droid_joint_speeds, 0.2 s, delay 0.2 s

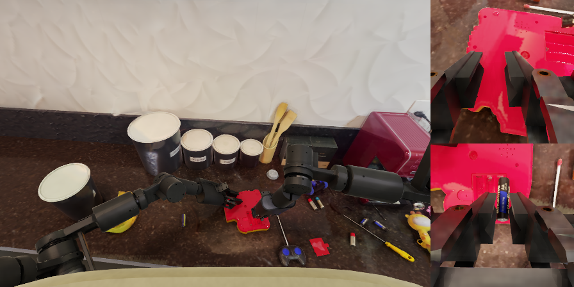R joints -25 77 6 -89 49 82 68, 486 -169 78, 30 4 -95, 13 -99 0, 13. L joints -118 -102 145 -57 -41 38 33, 574 -86 47, 24 -72 -65, -95 -31 0, 22. Torso joints 278. Base. Camera 115 1 779, 73 0 -68, 0 -100 0

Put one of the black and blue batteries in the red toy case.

[0.00, -0.01, 0.00, 0.00, 0.00, 0.00, 0.00, 1.00, 0.00, 0.00, 0.00, 0.00, 0.00, 0.00, 0.00, 0.73, 0.000, 0.000, 0.000, 0.00]
